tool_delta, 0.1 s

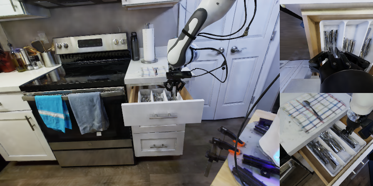R 194 412 786, 1 100 -1, -100 1 7, 23. Camera 318, -3 44 90, 100 7 0

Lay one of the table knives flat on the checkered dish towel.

R506499501499500503499
